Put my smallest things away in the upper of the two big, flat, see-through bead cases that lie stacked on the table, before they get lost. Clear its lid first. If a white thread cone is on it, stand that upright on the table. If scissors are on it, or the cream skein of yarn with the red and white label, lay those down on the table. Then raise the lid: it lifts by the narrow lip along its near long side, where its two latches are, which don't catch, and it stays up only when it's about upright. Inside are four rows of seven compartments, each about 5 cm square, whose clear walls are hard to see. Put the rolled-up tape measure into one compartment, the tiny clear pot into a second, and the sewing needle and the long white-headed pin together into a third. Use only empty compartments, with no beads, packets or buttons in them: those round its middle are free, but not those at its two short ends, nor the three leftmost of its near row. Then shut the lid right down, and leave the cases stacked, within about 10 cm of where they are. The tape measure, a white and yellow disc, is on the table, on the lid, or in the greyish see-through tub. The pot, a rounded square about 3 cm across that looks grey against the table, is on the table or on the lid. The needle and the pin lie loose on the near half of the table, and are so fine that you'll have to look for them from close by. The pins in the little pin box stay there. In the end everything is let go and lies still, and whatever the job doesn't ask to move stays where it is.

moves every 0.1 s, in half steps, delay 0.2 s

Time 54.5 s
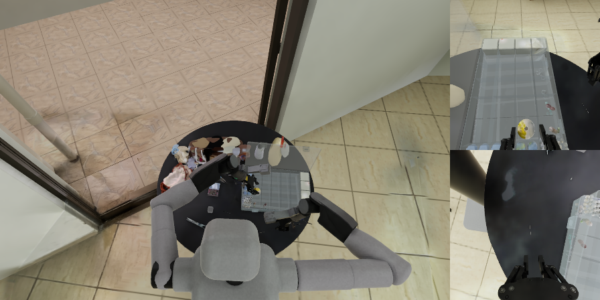C558 R555809339469595497484498599019e632732285 L540803386556583494489500401045e433753342

R449554489499486482500 L427504480
R466532492499490490500 L457504484
R482508497 L459504484
L445504477
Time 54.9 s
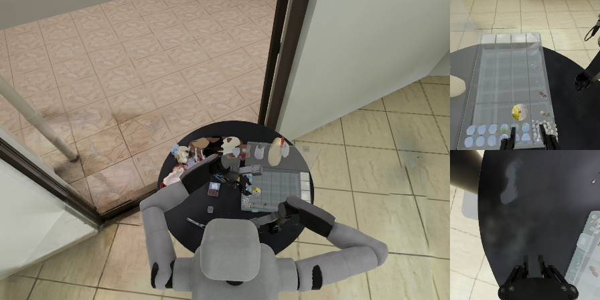C558 R547819337481598495476500597019e628743297 L528802383556583495490501401045e424752339

L429508478
L457506484
L459506484
Re502482508 L445506477e450484471
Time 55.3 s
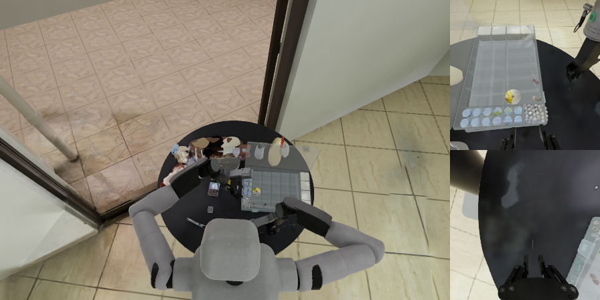C558 R547819338481598495476500597019e628744299 L517803379556583494489501401045e413751333

Re502480508 L429512478e442482463
R506498506 L455510486
L457510484
L445514477
